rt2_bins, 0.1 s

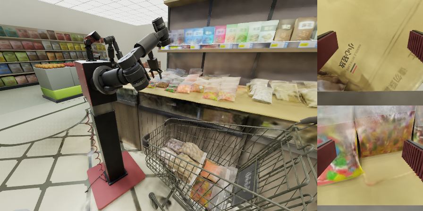R 530 24 110, 41 13 -90, 30 -95 0, 84. L 379 449 151, 28 -3 -96, -65 -74 -17, 86. Camera -266 -973 360, 58 71 -40, 78 -63 0

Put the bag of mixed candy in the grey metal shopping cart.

0 120 146 125 129 125 136 0 128 128 128 128 128 128 0
